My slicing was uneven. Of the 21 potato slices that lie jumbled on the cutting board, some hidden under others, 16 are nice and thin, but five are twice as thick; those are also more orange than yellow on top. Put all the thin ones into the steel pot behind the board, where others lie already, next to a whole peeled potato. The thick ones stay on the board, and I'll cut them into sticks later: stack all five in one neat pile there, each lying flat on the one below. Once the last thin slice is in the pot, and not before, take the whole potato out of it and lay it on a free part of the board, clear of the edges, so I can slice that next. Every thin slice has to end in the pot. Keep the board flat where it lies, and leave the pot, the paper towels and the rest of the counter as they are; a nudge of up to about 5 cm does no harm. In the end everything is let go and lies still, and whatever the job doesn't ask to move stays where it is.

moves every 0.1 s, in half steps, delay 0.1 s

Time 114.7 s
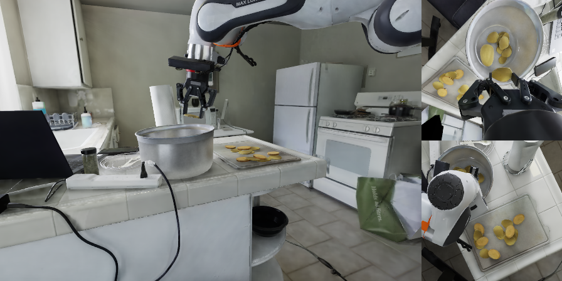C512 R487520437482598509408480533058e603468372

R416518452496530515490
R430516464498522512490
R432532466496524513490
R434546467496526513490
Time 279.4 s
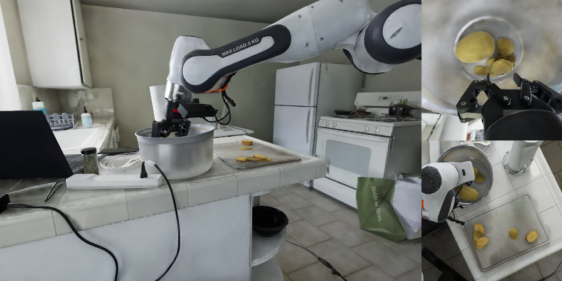C512 R468542425472595513439493421069e598475371

R581380512487510496500
R593398512485512496500
R597438514485512496500
R599468512487512496500
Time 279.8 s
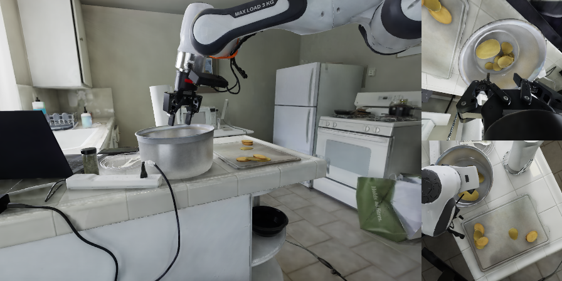C512 R479524428475596511435492425069e605466371

R594488506488510498500
R594500504490510498500
R592504507490510499500
R588504509490508501500
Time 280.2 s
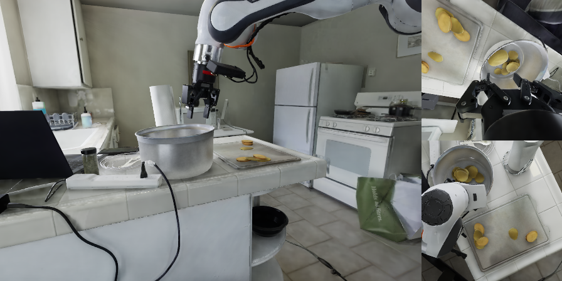C512 R494521431480598507430491429069e614456370

R587508511492508501500
R587512515492508501500
R583516516492508503500
R582524518492508503500
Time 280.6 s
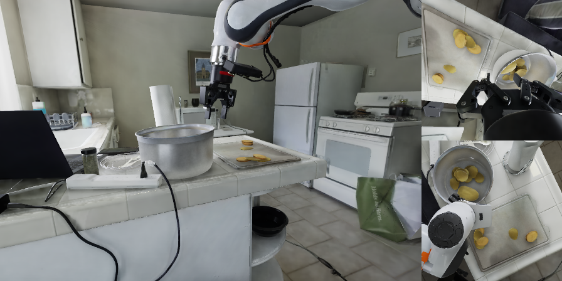C512 R508523432483599503426490434069e623449368

R580532520494508503500
R576534519494506503500
R569542518494506503500
R565548519495508505500
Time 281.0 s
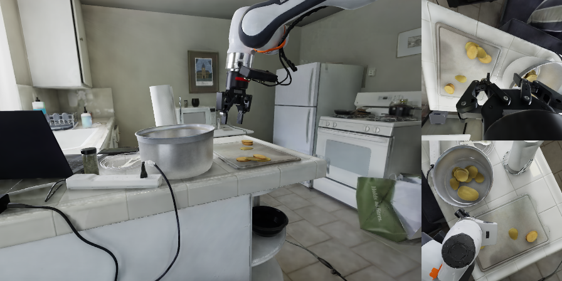C512 R522528434486599501422490439069e629444367

R561550519495508505500
R560554519495508505500
R558554520494508503500
R554550520497508505500
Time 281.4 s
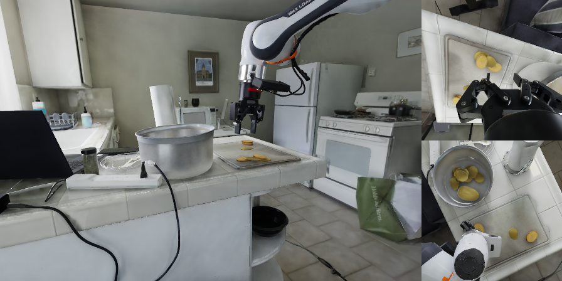C512 R534538436489599497418489443069e633442366

R533532517499504506500
R525526517499504506500
R521520517499502506500
R517518518499502506500
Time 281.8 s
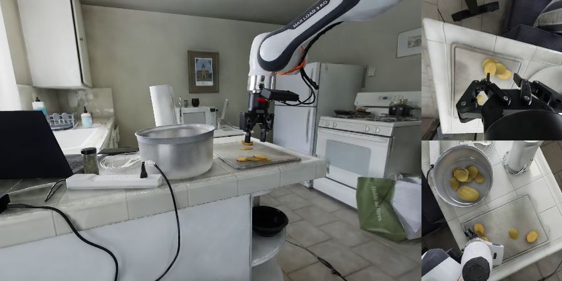C512 R543546436491600495416490447069e635442366

R513514520499502506500
R509512519501502508500
R505508519501500508500
R501504518501500508500
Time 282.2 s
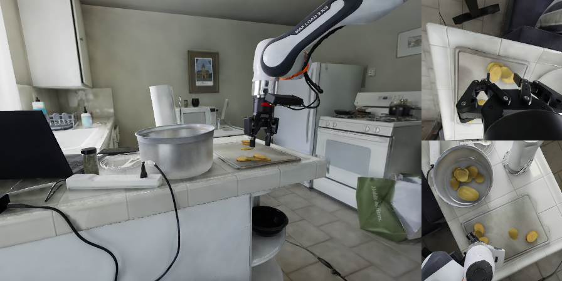C512 R546549437492600495415490448069e636441366

R501502518501500508500
R497498519501500510500
R497500519501498510500
R499500518501498510500
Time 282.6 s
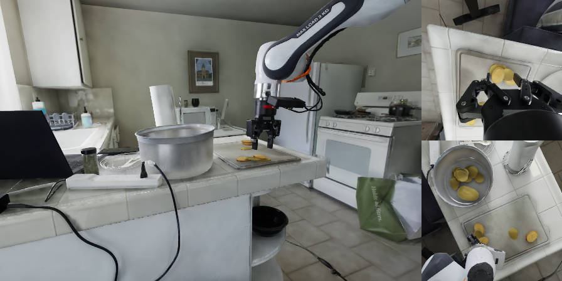C512 R548551437492600494414490449069e636441366

R495498519503498510500
R493494519503498508500
R489492518503498508500
R487490518503498508500
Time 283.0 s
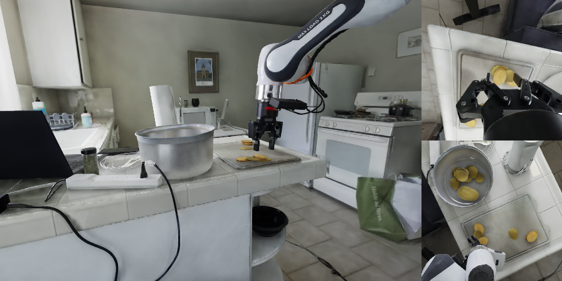C512 R549552437492600494415490449069e637441366

R487490518503498508500
R487490518503498508500
R488490516501500508500
R492494511
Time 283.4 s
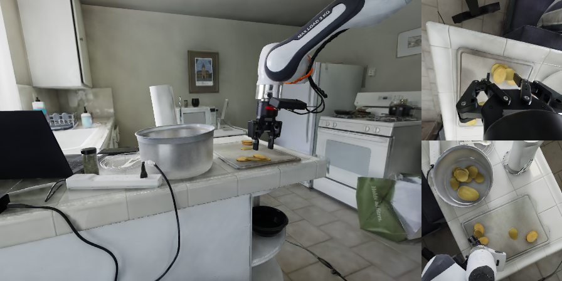C512 R549552438490599495415489449069e637441366

R493496505
R494498503
R494500499
R496500499
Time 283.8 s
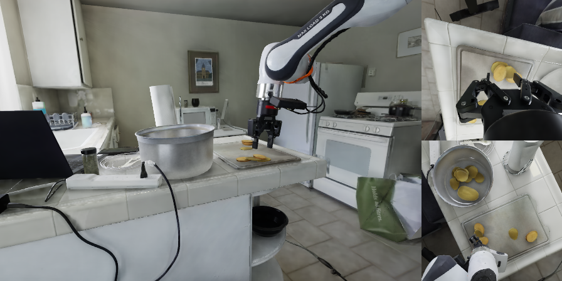C512 R548551439488599495415487449069e637441366

R496500499
R496500501
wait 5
R496516503
R493532505
R491542507
R491546507
R491544507
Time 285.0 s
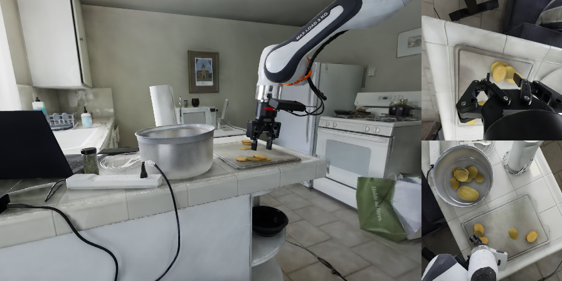C512 R547553439488599495415487449069e636442367

R493536507
R493528507
R493522505
R495518505
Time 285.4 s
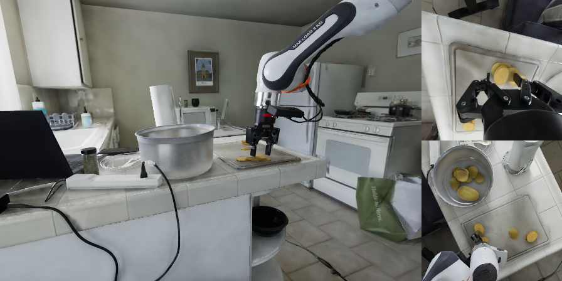C512 R547558440488599495415487449069e634443369

R495516505
R496516503
R496516503
R498514500500500500494
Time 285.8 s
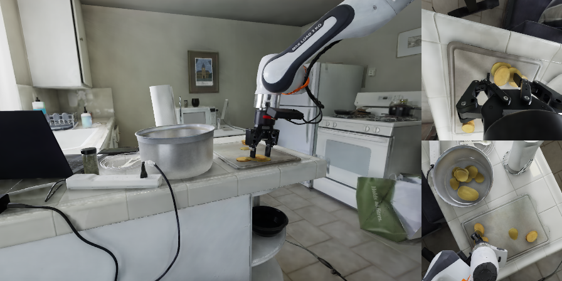C512 R547560440488599495415487449069e633444369

R498512500500500500494
R500510500500500500487
R502512498500500500493
R501512496500500500486
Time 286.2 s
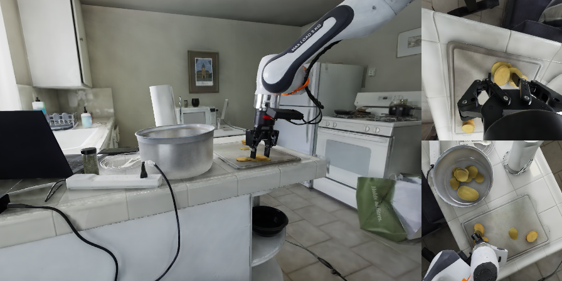C512 R547560441488599495415487449059e633444370

R503514493500500500493
R503514493500500500487
R505516491500500498493
R507516491500500498486
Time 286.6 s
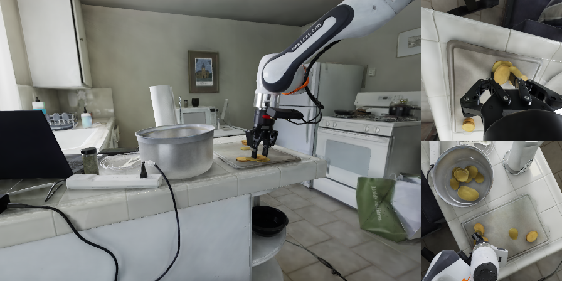C512 R546559441488599495415487449046e633444369

R509518493500500498491
R509518493500500498491
R509518493500500498491
R509518493
R509518493
R509518493
R509518493
R509518493
R507510495
R506500497
R506482499
R508466501
R508456501
R510448501
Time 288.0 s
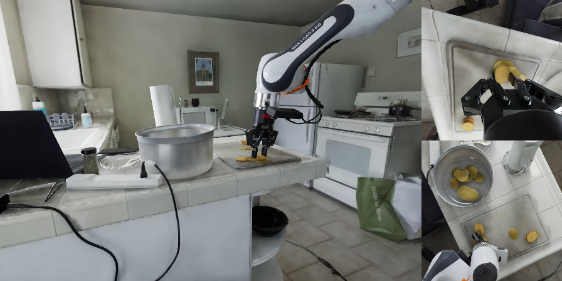C512 R546558441487599496415487449043e633444369

R510448501
R510456501
R510466501
R510476501
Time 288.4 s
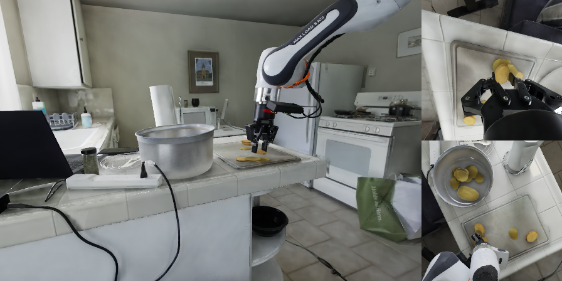C512 R546554441487599496415487449043e635443368

R508480501
R508482501
R508482501
R508482501
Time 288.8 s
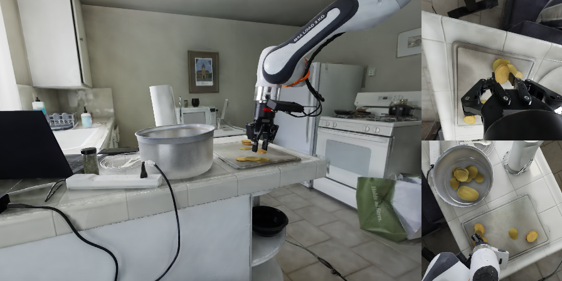C512 R546553441487599495415487449043e635442368

R506486501
R506492501
R504500501
R505504503
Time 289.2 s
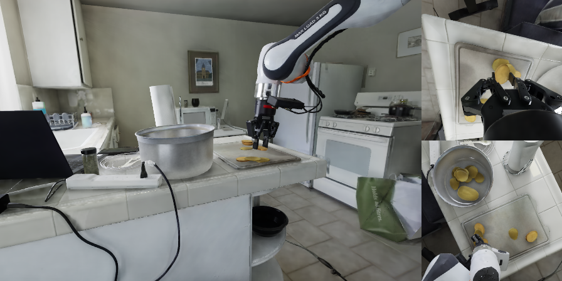C512 R547551441488599495415487449043e636442367

R503506504
R502506502
R502504502
R500504500
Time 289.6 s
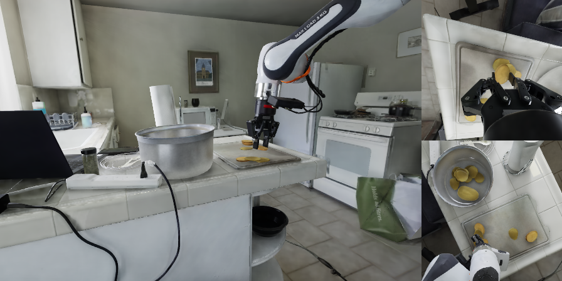C512 R547551441488599495415487449043e636442367

R500504500
R500504500
R500504498
R500504498
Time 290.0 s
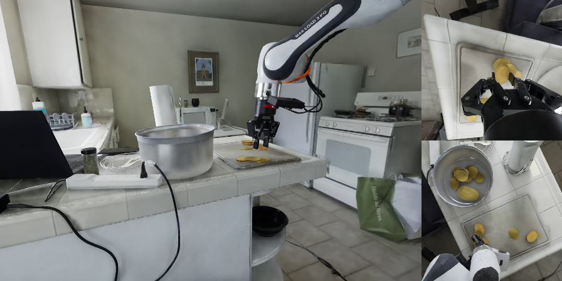C512 R547551441488599495415488449043e636442367

R498504498
hold
hold
hold
hold
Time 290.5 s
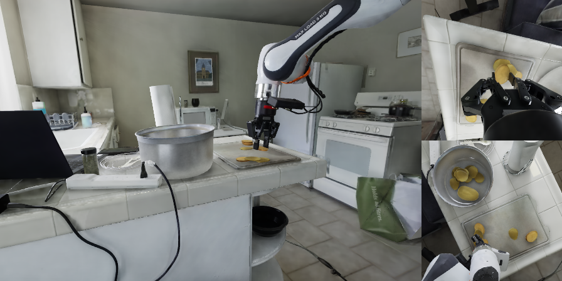C512 R547551441489599495415488449043e636442368

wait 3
R497498533502496500490
R495496563504492497490
R492496582506488497490
R488496597506484497490
R487498603506480497490
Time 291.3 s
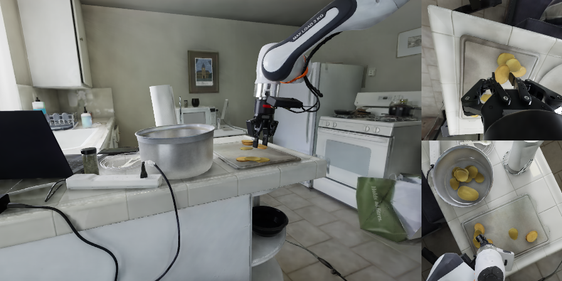C512 R548550448489599498415490448043e635443370

R486498599505480495490
R487498601505480495490
R487496601505480495490
R486494597505480495490
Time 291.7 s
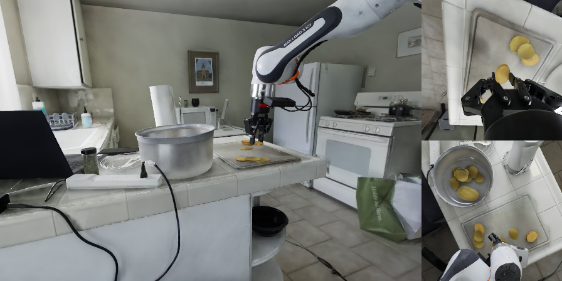C512 R547550464491600502420493441043e630449378

R486494599505480493490
R485494601505480493490
R484494597505480493490
R483496602505480493490
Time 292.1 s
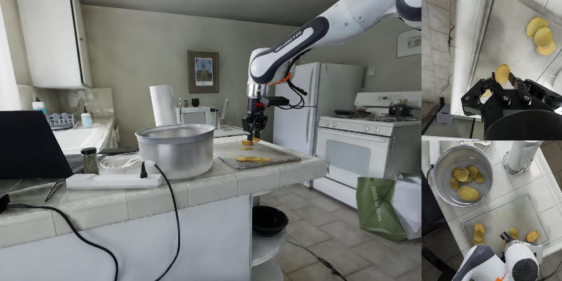C512 R547549476493600504423497436043e627455384

R483496602505480493490
R482496598505480495490
R484496571503484495490
R485502561503484495490
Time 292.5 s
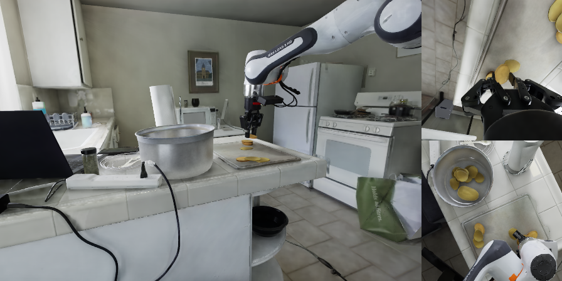C512 R546549489495600506427500432043e623463391

R485504551503484495490
R485504547503484495490
R486502539501486496490
R486508528501488496490
